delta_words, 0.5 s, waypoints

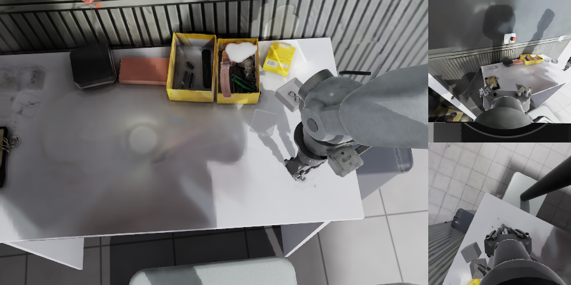R 178 892 278, 1 100 -1, -83 0 -55, 20. L -459 715 143, 25 58 77, 96 -2 -29, 89. Camera 915, 0 93 37, 100 0 0

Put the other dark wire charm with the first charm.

R right 6 up 34 away 153 tipaway 1 ccw 8 close 7 L open 1
